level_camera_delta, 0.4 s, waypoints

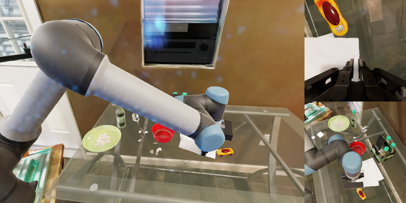R 228 525 460, 0 100 0, -36 0 -93, 9. Camera 549, 0 50 86, 100 1 0

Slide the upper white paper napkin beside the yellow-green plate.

R490457478500500500491
